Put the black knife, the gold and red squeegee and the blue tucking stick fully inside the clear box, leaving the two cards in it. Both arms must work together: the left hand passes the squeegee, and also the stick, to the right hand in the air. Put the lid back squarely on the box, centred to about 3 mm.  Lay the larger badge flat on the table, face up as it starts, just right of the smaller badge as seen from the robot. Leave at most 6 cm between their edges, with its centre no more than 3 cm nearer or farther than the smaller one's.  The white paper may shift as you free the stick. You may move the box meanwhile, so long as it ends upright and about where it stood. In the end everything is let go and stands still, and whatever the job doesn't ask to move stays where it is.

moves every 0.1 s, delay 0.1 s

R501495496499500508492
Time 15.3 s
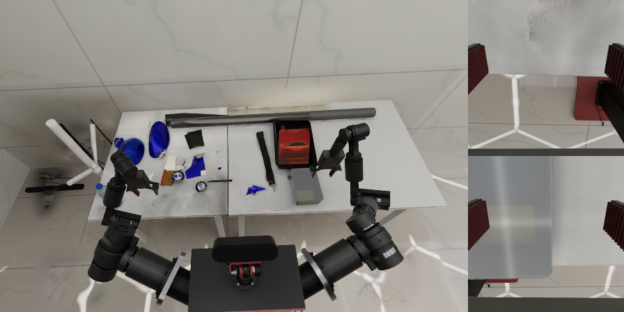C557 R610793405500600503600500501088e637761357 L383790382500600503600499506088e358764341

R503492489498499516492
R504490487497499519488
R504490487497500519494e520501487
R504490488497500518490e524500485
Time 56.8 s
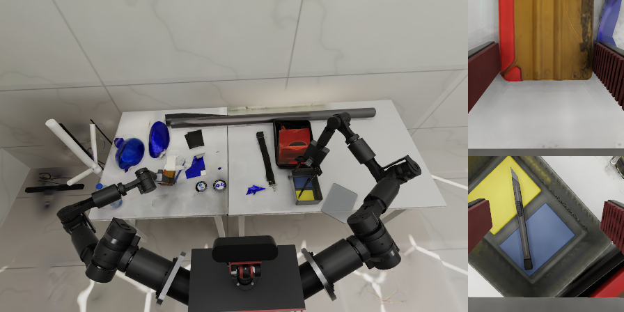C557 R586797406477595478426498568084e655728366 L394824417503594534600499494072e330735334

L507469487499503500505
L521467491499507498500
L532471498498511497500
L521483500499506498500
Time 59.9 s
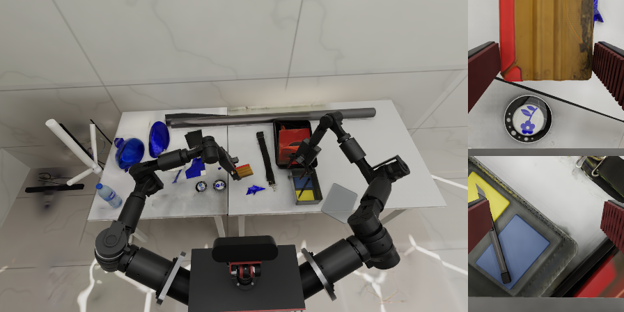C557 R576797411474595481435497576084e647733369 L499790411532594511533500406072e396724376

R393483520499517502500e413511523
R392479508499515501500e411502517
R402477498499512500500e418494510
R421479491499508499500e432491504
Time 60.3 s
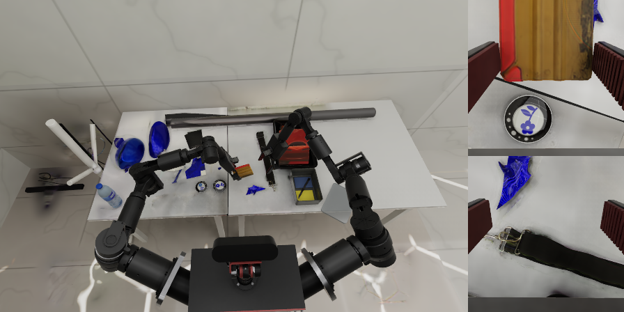C557 R529790419467594488462498592084e612738377 L499790411532594511533500406072e396724376

R452486492499505499500e458492501
R479494495e483496500
R496498499
hold
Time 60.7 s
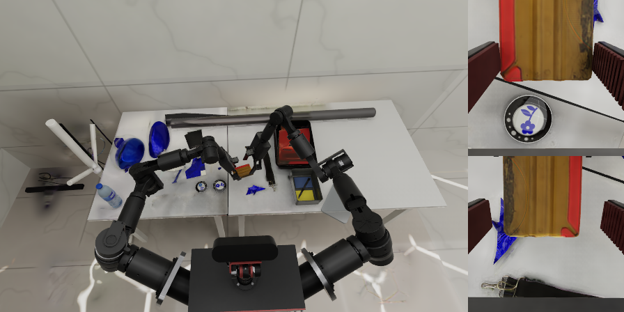C557 R512785416467594489468499595084e595735378 L499790411532594511533500406072e396724376

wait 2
R498509499e501506498
R496526496500501500500e502516493
R496529495e503518492
R498516496e502510496
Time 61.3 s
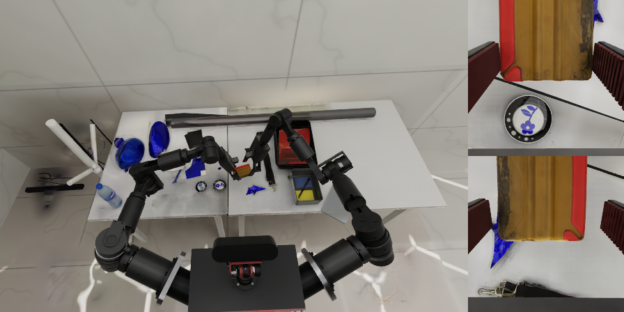C557 R512791415467594489469500595084e595738377 L499790411532594511533500406072e396724376

R499505498
hold
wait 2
R500499500500501500495
R500500500500501500495
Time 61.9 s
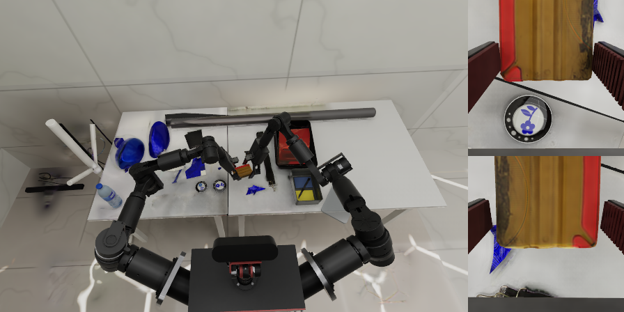C557 R511794415467594489469500595084e596740376 L499790411532594511533500406072e396724376

R500500500500500500495
R500500500500500500490
R500500500500500500490
R500500500500500500490
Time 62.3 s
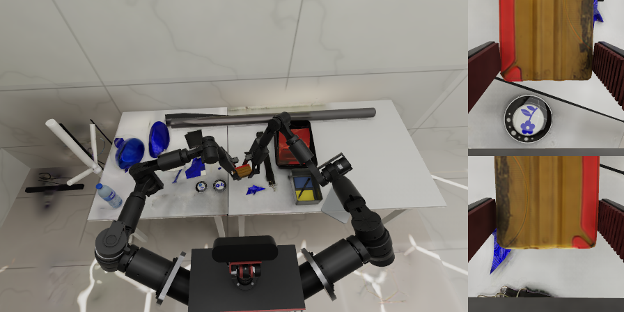C557 R511794415467594489469500595075e596740376 L499790411532594511533500406072e396724376

R500500500500500500490
R500500500500500500495
R500500500500500500495
R500500500500500500495
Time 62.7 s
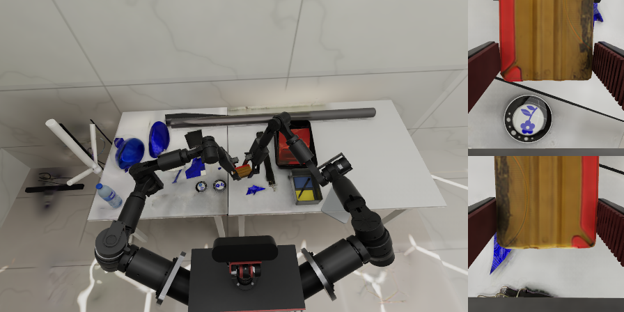C557 R511794415467594490469500595073e596740376 L499790411532594511533500406072e396724376

R500500500500500500505
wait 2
L500500501500500500514
L500500500500500500514
L500500500500500500512
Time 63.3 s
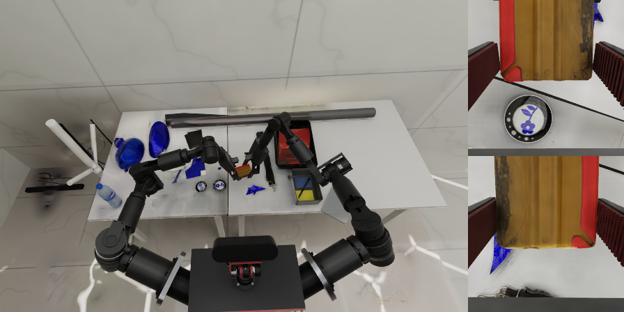C557 R511794415467594490469500595073e596740376 L499790411532594511533500406077e396724376

L500500500500500500505
hold
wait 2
R503497501 L498494499
R506495502 L496489499
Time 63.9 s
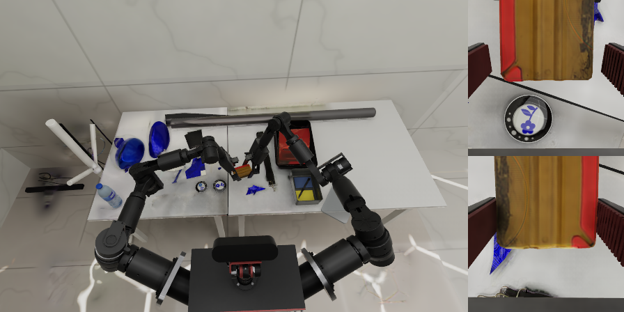C557 R511794415467594490469500595073e596740376 L499790410532594511533500406084e396724376

R507494502 L495487498
R507494502 L494487498
R506494502 L495488499
R512490500498506504500 L488486502500495499495
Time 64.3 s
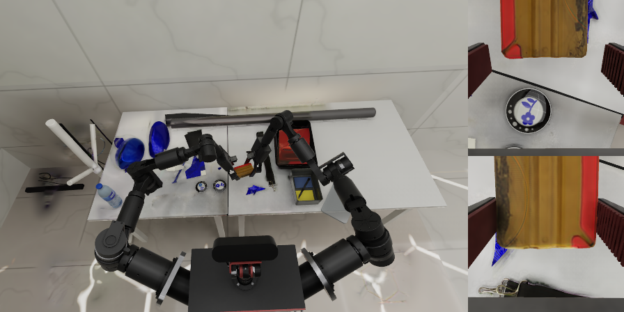C557 R513792415467594490469500595073e597739376 L497786410532594511533500405084e395722376

R519485497496511507500 L480484504499490499495
R524484496495512508500 L476483506499490499495
R524484496494512508500 L477483506499490499490
R514491498497506505500 L487490503499494499490
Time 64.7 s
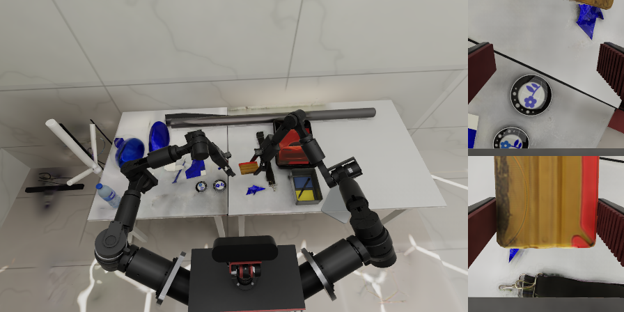C557 R521785414457589489484504599073e607744375 L489778411532594514545498411078e389720376

R505498500 L496497501500499500490
L499500500500500500490
L500500500500500500490
L500500500500500500490
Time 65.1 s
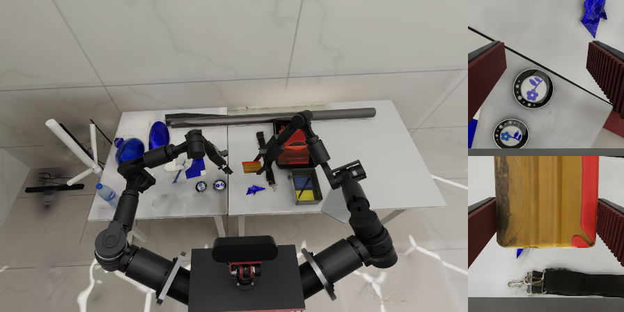C557 R524784414454588489487506599073e611746374 L487776411532594514548497412061e387719376

L500500500500500500490
L500500500500500500490
L500500500500500500490
L500500500500500500492
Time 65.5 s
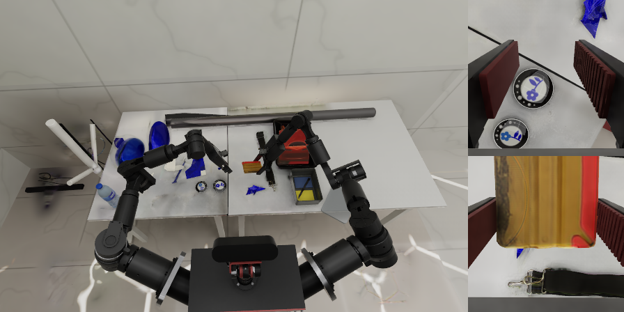C557 R524784414454588489487506599073e611746374 L487776411532594514548497412045e387719376

L500500500500500500494
hold
hold
hold
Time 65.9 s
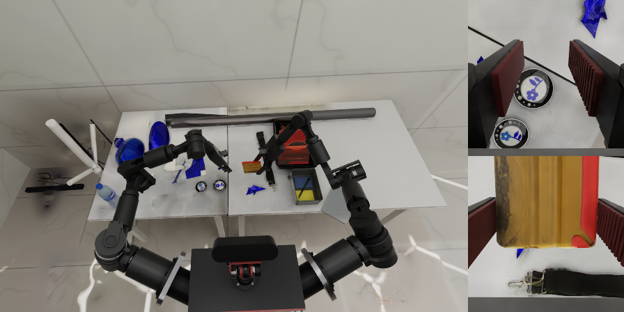C557 R524784414454588489487506599073e611746374 L487776411532594514548497412037e387719376

R504501500e502502499
R518505500499501501500e510510494
R537510499499502502500e521519487
R555515497499504501500e531525480
R571519494500505500500e538528473
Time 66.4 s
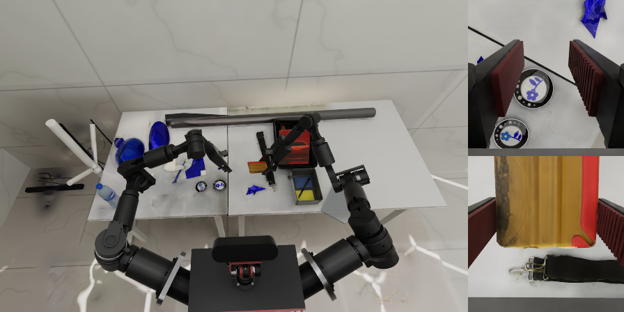C557 R534786414452587489488506599073e617751370 L487776411532594514548497412037e387719376

R583522490501505498500e544528467
R591523485502506496500e546524463
R592520481503506494500e545520461
R588518476502504491500e542513463
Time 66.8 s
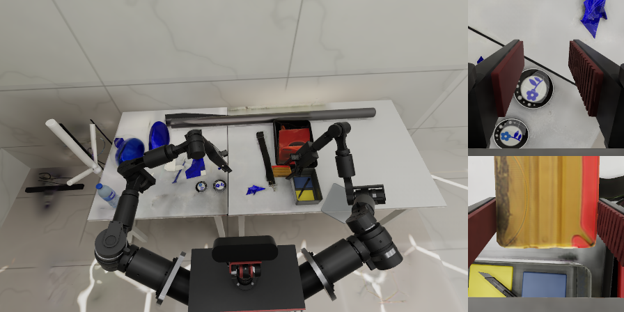C557 R568794411454589495495503600073e634761358 L487776411532594514548497412037e387719376

R577513477502503491500e536507468
R558509480502503492500e527504474
R535505486501502495500e516502483
R514502494e506500494
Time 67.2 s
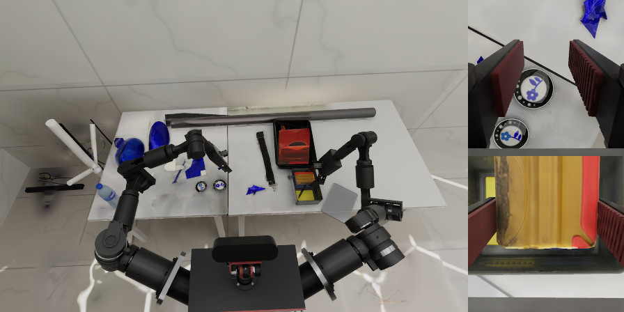C557 R596799403464593500499499600073e647765347 L487776411532594514548497412037e387719376

R504501498
hold
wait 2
R500506500
R500512500
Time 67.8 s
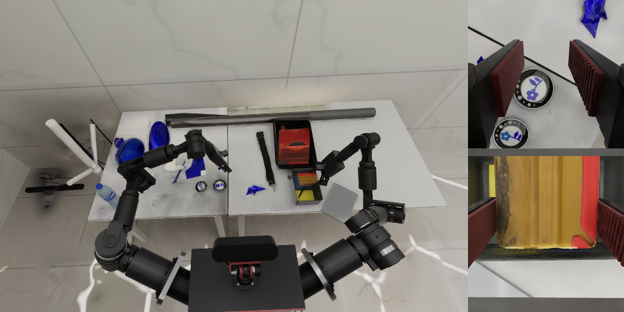C557 R599799402465594501499499600073e649765345 L487776411532594514548497412037e387719376

R500514500
R500515499
R500515499
R500515499
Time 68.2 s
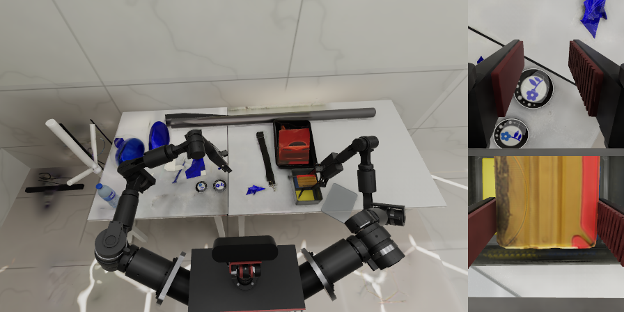C557 R599804402465594501499499600073e649767342 L487776411532594514548497412037e387719376

R499512500
R500512499
R500514499
R500515499
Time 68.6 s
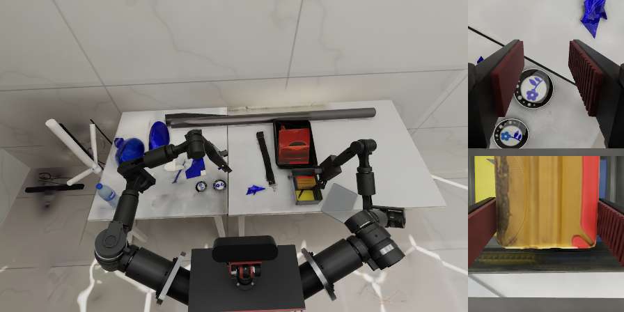C557 R599809402465594501499499600073e649768339 L487776411532594514548497412037e387719376

R500515499
R500515499
R500515500
R500512500
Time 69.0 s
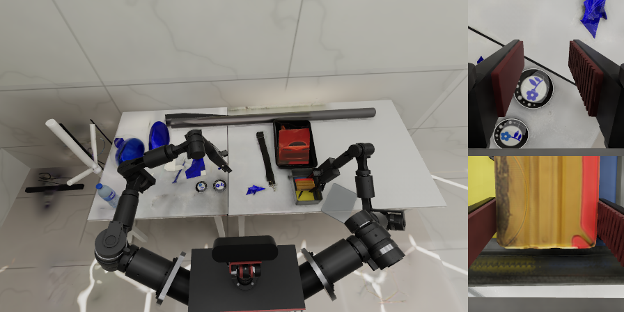C557 R599815402465594501499499600073e649770336 L487776411532594514548497412037e387719376

R500511499
R500511499
R500507499499500500514
R500503499499500500514
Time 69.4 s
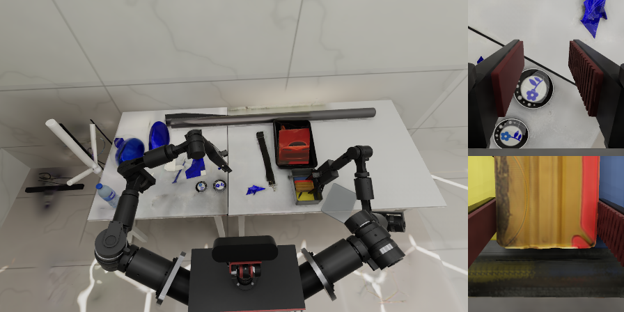C557 R599820402465594501499499600073e649772334 L487776411532594514548497412037e387719376

R500500500500500500511
R500500500500500500505
hold
hold
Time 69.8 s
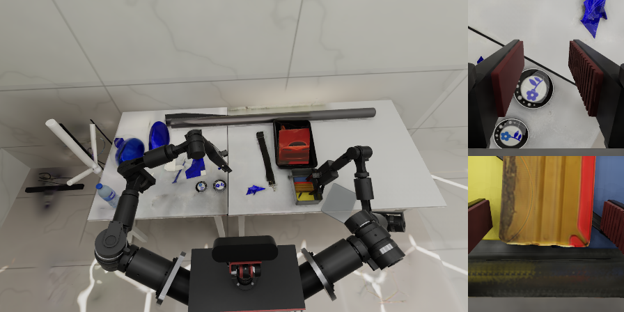C557 R599821402465594500499500600084e649772334 L487776411532594514548497412037e387719376

hold
R500479500
R500458500
R493452503501497501496
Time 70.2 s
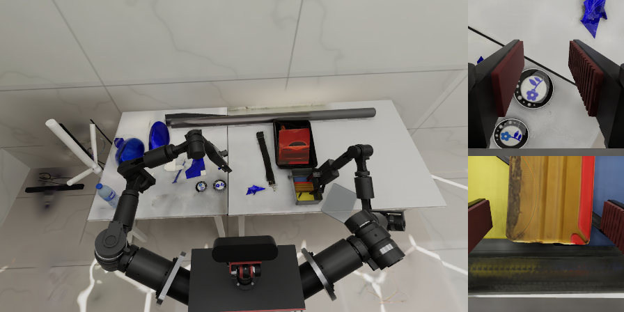C557 R599816401466594499499501600084e649770337 L487776411532594514548497412037e387719376

R487455505501494501500
R474462507499489502495
R463467510499484504490
R460469510499483505490
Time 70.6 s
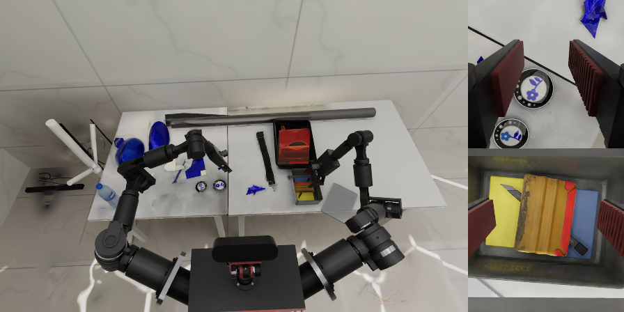C557 R593800403464593496490501600080e647764348 L487776411532594514548497412037e387719376

R459469510498484504490
R459469510498484504490
R459468510499483505490
R475480507500490503490
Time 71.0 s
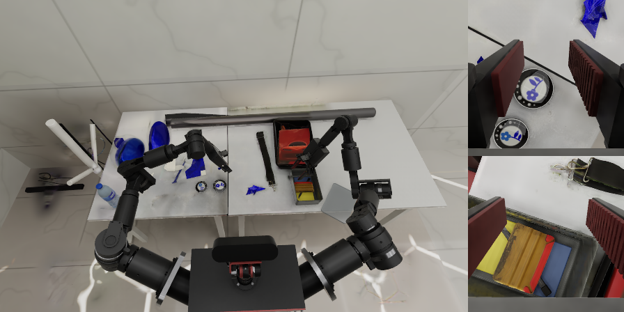C557 R574786407461590483463501593062e636753364 L487776411532594514548497412037e387719376

R493494502500498500490
R500500500500500500490
R500500500500500500490
R500500500500500500495
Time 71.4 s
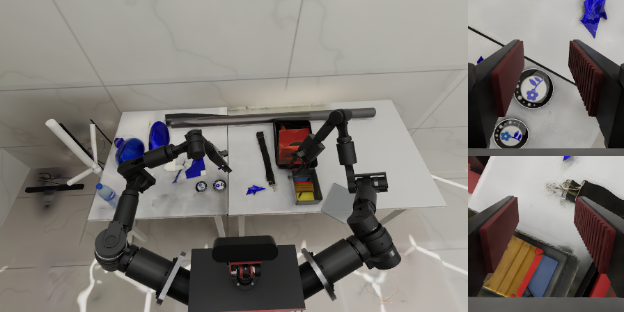C557 R570783407460590480457501590047e632749369 L487776411532594514548497412037e387719376

hold
hold
hold
hold
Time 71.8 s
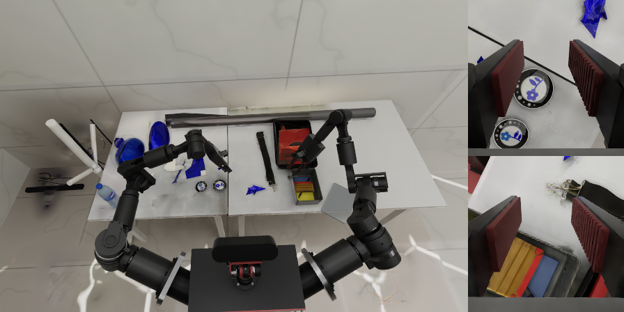C557 R570783407460590480457501590042e632749369 L487776411532594514548497412037e386720376

L493506505500497500500e494503499
L474522518499489499500e477512494
L446541531498479498500e455521486
L419557537498472499500e437525477
L396567534498469501500e428523467
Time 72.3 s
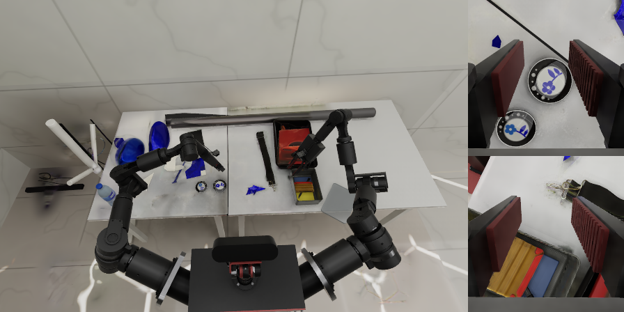C557 R570783407460590480457501590042e632749369 L472788420530593519566494425037e374724371

L383566525499469502500e426515459
L380561513500471504500e430506454
L389547504502476505500e441496457
L411534496501483505500e456491464
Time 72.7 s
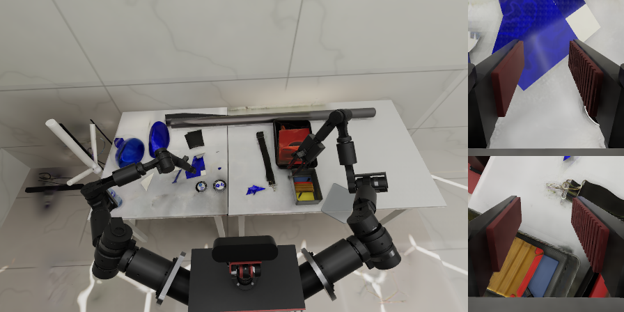C557 R570783407460590480457501590042e632749369 L427813428517594530592496461037e347730356

L445520494500490504500e475493478
L477507498500496502500e490496491
L495501499
hold
